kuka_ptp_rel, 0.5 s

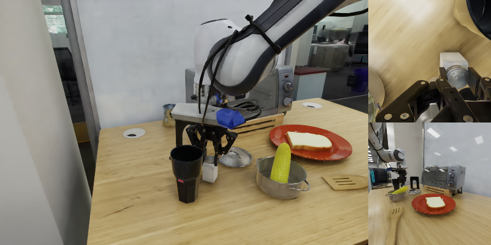R joints 6 28 5 -105 -3 133 84, 629 128 68, -2 2 -100, 95 32 -1, 33. Camera 308 528 407, 66 -63 -41, -70 -72 -3

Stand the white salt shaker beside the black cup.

PTP_REL {A1 -0.28, A2 0.08, A3 0.34, A4 0.26, A5 -0.30, A6 -0.35, A7 0.45}
GRIP(48.2)
